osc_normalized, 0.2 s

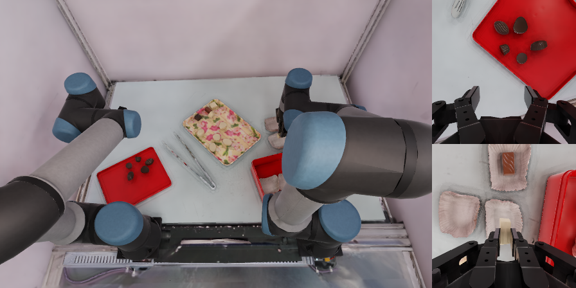R 377 -226 90, 0 0 -100, -95 -30 0, 13. L 334 408 144, -1 1 -100, -94 34 1, 59. Camera -189 2 960, 51 3 -86, -1 -100 -4

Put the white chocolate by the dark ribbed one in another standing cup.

[-0.003, -0.002, -0.049, 0.002, -0.001, 0.023, 1.00, 0.000, 0.000, 0.000, 0.000, 0.000, 0.000, -0.40]
